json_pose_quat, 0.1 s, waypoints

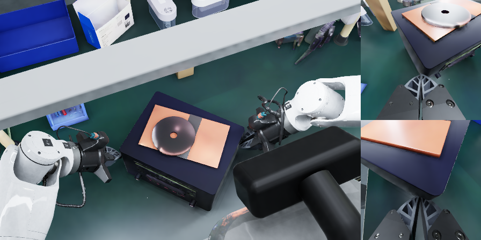R 304 -158 80, 17 59 -79, 95 -32 -3, 0. L 390 171 108, 16 -61 -77, -97 -23 -1, 0. Camera -8 152 951, 45 -18 -87, -37 -93 0
{"right": {"position": [0.304, -0.158, 0.080], "rotation": [0.203, -0.772, -0.545, -0.255], "gripper": 0.000}, "left": {"position": [0.390, 0.171, 0.108], "rotation": [0.204, 0.738, -0.584, 0.268], "gripper": 0.000}}

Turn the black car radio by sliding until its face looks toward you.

{"right": {"position": [0.301, -0.161, 0.080], "rotation": [0.197, -0.768, -0.543, -0.277]}, "left": {"position": [0.403, 0.181, 0.108], "rotation": [0.203, 0.739, -0.584, 0.268]}}
